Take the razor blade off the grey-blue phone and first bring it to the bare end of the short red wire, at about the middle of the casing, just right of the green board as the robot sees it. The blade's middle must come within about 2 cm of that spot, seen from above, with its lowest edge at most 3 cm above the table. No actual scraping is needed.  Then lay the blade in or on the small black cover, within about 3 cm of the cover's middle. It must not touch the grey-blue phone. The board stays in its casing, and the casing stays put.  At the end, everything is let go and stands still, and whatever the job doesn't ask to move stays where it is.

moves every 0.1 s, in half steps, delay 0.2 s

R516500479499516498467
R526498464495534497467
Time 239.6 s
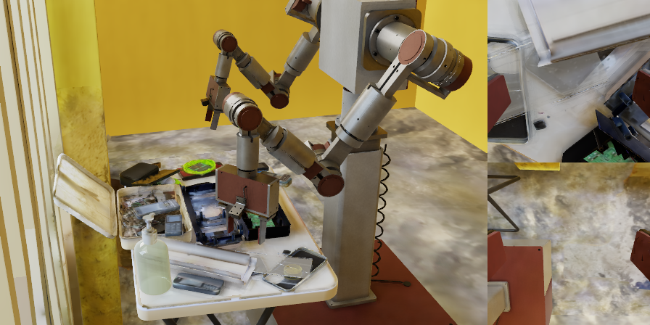C524 R466703792477597493474501597085e531688826 L498695579498600498417499555084e551673612

R534498449493542496486
R540498444493546494500
R541498440493546494500
R541498440493548494500
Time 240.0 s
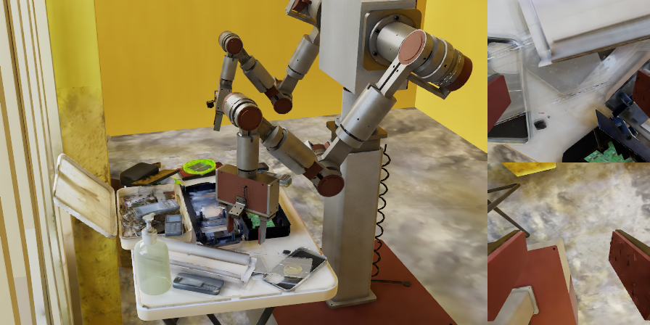C524 R472703785478597495496505600054e533690817 L498695579498600498417499555084e551673612

R543498439493548494500e522502431
R541498439493548494500e526500432
R541498440493546494500
R543498439493546494500
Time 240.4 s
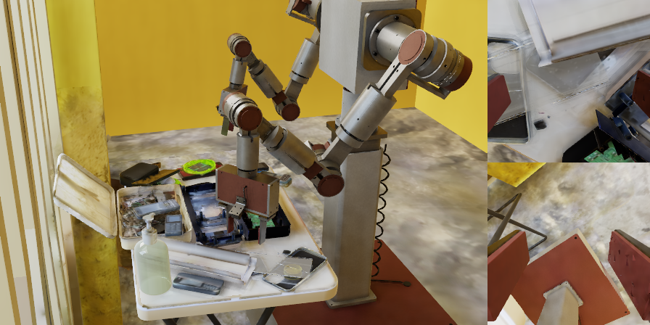C524 R483703770482598497538509592053e540691799 L498695579498600498417499555084e551673612

R543500441493546494500
R543500441493546496500
R541498440493548496500
R543498439493548494500
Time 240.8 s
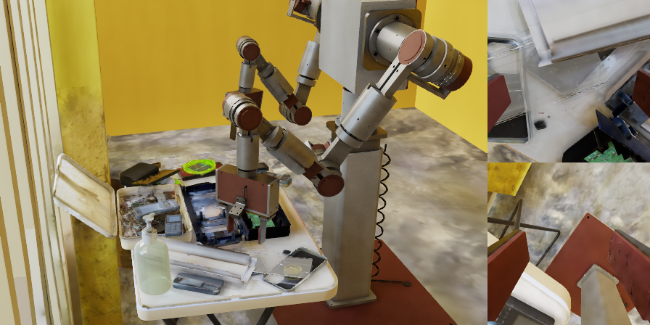C524 R493703757486599498569511572053e549690783 L498695579498600498417499555084e551673612

R543498439493548494500e535486455
R541498439493546494500e528488466
R541500440495544495500
R543498439493546494500
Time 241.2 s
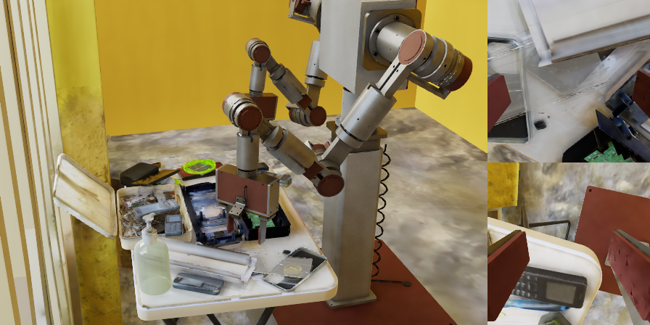C524 R503701744489599497591512540053e560686770 L498695579498600498417499555084e551673612

R543498441493548494500e537484471
R543500439493546494500e520492487
R542502443495544495500
R543500441495546495500
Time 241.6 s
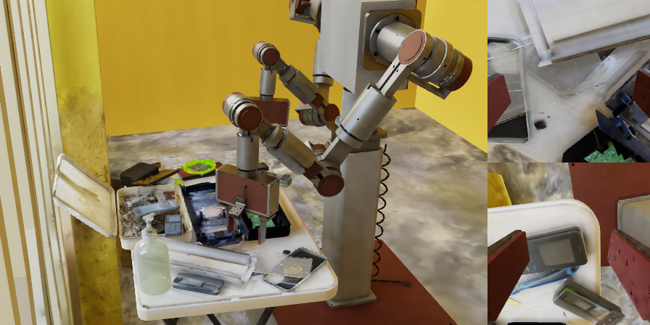C524 R513701731492600495600508503053e569682762 L498695579498600498417499555084e551673612

R541504440493546494500e492506508
R540508442493544496500e491508510
R540516444497536497500
R540524444497528497500
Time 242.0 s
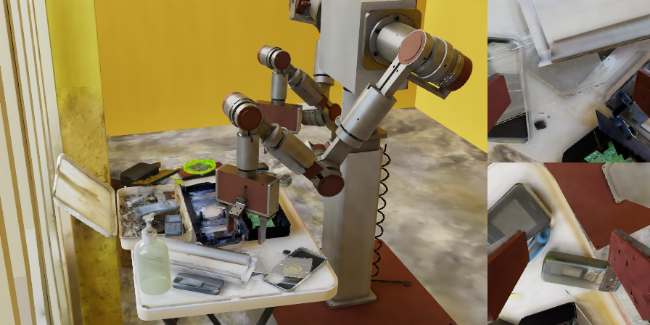C524 R522701719495600492595502470053e571682761 L498695579498600498417499555084e551673612

R533526453498514499500
R524526465
R509516484
R499506498
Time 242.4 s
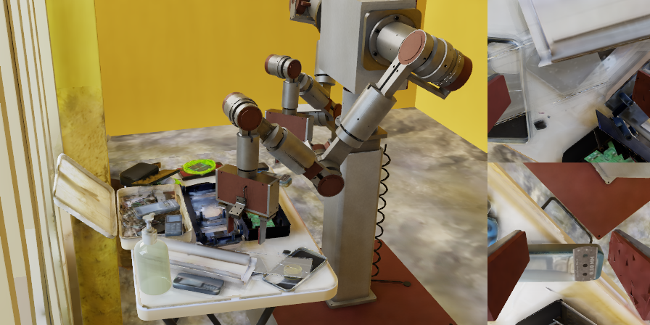C524 R530705707495599490587499450053e574682762 L498695579498600498417499555084e551673612

R496502501
R496502501
R495504503
R495504503
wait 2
R501510496500500500481
R502518494500500500481
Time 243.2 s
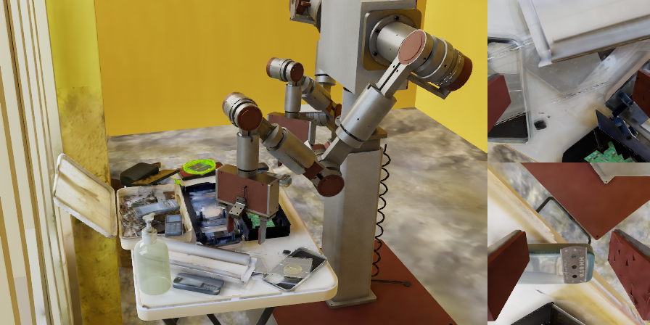C524 R532707705496599490587499451053e574682763 L498695579498600498417499555084e551673612

R502520494500500500493
R501522496
R501520498e523496500
R499516498e522494495
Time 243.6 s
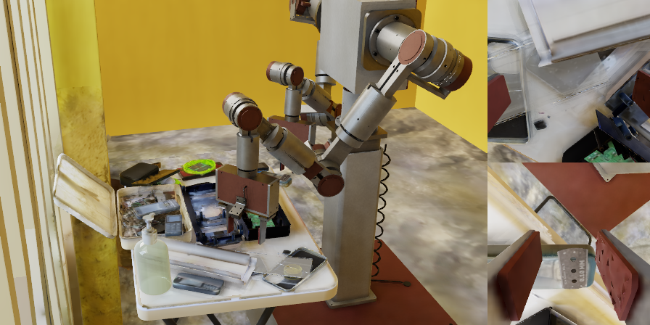C524 R532710704495599490587499451035e575683763 L498695579498600498417499555084e551673612

R500510494
R498506493
R497502495
hold
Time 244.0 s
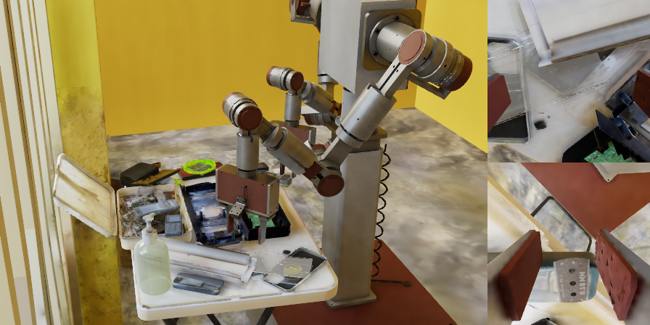C524 R532714703495599490587499451035e578682764 L498695579498600498417499555084e551673612

hold
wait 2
R500500500500500500495
R499500502500500500495
R499500502500500500491
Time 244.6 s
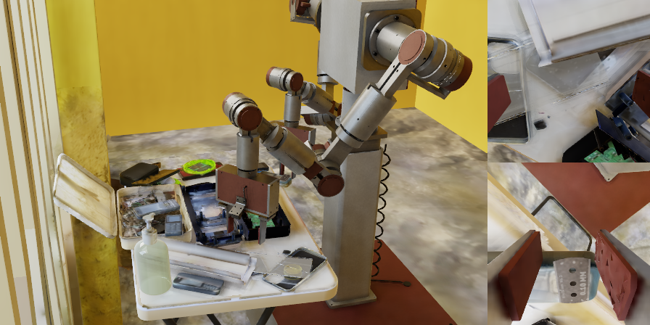C524 R531714703495599490587500451033e578682764 L498695579498600498417499555084e551673612

R500500500500500500491
R500500500500500500491
R500500500500500500491
R500500500500500500491
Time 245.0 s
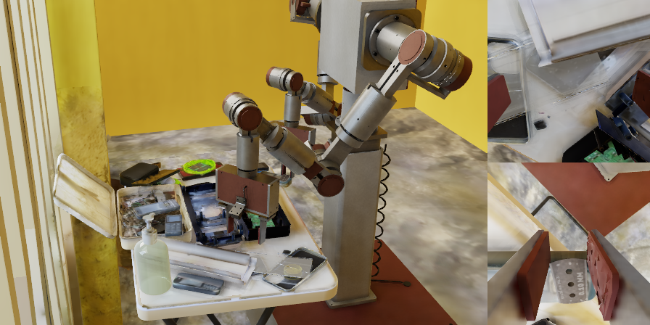C524 R532714703495599490587499451023e578682764 L498695579498600498417499555084e551673612

R500500500500500500495
R500500500500500500495
R500500500500500500495
R500500500500500500506
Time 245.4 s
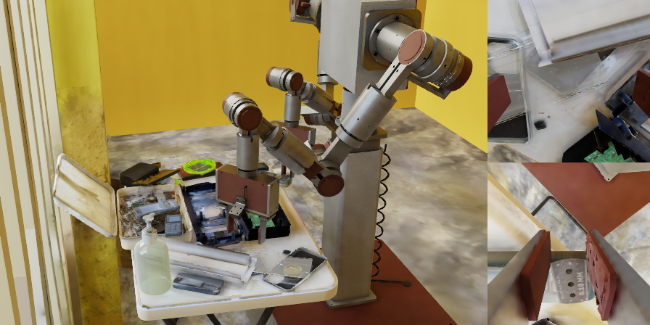C524 R532714703495599490587499451022e578682764 L498695579498600498417499555084e551673612

hold
hold
R502488501
R502474501
R495456497500496500500
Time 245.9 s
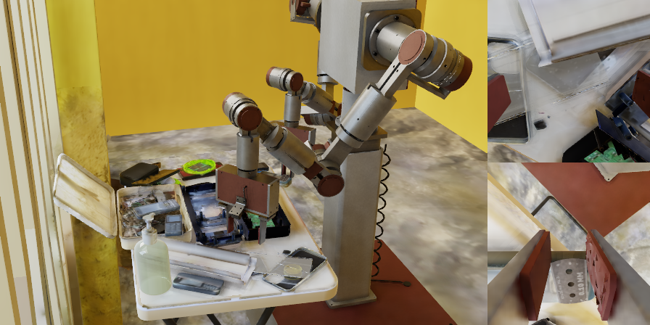C524 R532714703495599491587499451022e576682763 L498695579498600498417499555084e551673612

R490440491499492502500
R472440466497480505500
R455446444494468507500
R444470429494464509500
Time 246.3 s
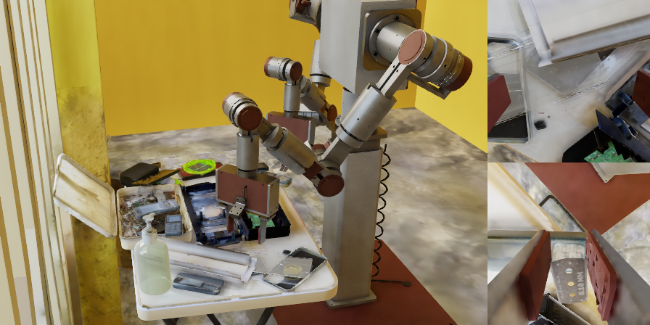C524 R531705702496599491588499453022e568682761 L498695579498600498417499555084e551673612

R438490421494462509500
R439498419494462507500
R437498419494464509500
R439500419494464509500
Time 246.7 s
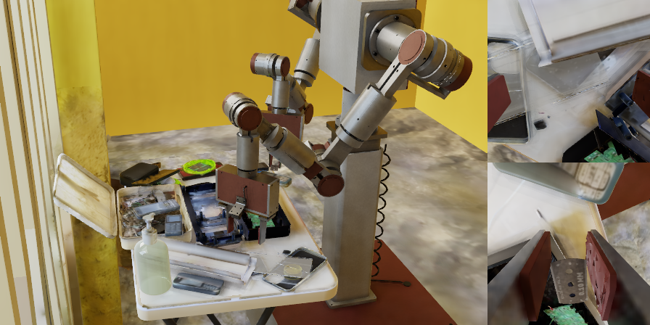C524 R519698685494598483598503482022e544677755 L498695579498600498417499555084e551673612

R439502419494464507500
R445502427494468507500
R449504435494472507500
R460504450497484503500
